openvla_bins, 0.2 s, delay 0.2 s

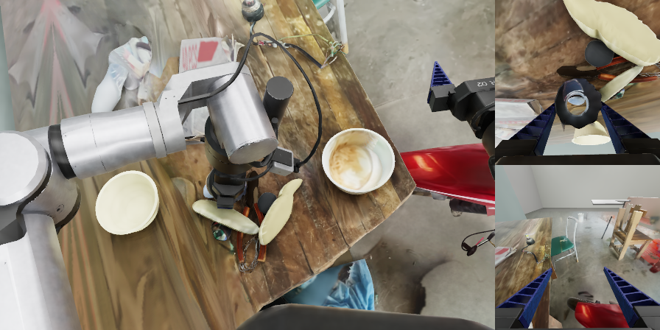R 353 -163 576, 1 -78 63, 98 -12 -16, 103. L -42 35 734, -6 38 92, -5 92 -39, 80. Camera 714, -18 -39 -90

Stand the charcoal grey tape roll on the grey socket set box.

128 128 128 128 128 128 255 129 119 109 128 128 128 96
